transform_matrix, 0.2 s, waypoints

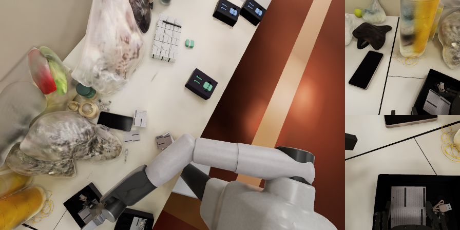R 511 233 48, 38 55 -75, 82 -58 0, 63. L 486 343 153, 70 -3 -71, -5 -100 0, 31. Camera 409 -186 782, -15 -18 -97, -93 -31 20
right matrix: 0.430 0.818 0.381 0.511 0.610 -0.575 0.545 0.233 0.665 -0.002 -0.747 0.048; gripper: 0.063
left matrix: 0.708 -0.049 0.705 0.486 -0.034 -0.999 -0.035 0.343 0.706 0.001 -0.709 0.153; gripper: 0.031

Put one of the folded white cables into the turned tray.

right matrix: 0.430 0.818 0.381 0.511 0.612 -0.575 0.543 0.233 0.664 0.000 -0.748 0.048; gripper: 0.062
left matrix: 0.708 -0.050 0.705 0.487 -0.034 -0.999 -0.036 0.344 0.706 0.001 -0.709 0.152
